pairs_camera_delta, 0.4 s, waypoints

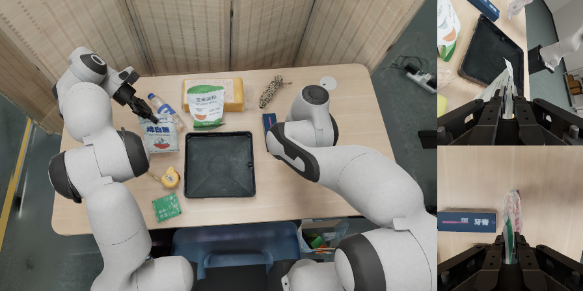R 248 -10 1087, 0 37 93, 12 92 -37, 11. L -234 -98 1111, 72 62 30, 8 35 -93, 8. Camera 1194, -1 -38 -93

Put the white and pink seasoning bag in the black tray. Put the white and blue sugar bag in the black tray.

R: position x=+2 y=-5 z=-24 rotation rx=-0.4 ry=+0.3 rz=+0.0 grip=-11 | L: position x=-3 y=-2 z=-4 rotation rx=-1.6 ry=-0.4 rz=+0.2 grip=-8
